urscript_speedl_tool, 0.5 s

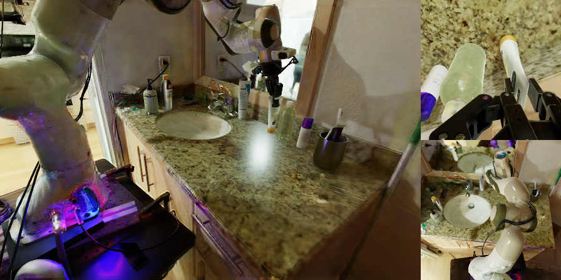R 275 243 861, 24 97 2, -10 0 100, 24. Camera 384, 1 45 89, 100 -2 0

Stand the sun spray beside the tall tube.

speedl(in_tool([-0.004, 0.001, -0.039, 0.00, 0.00, 0.00]), a=5)
rq_move(183)
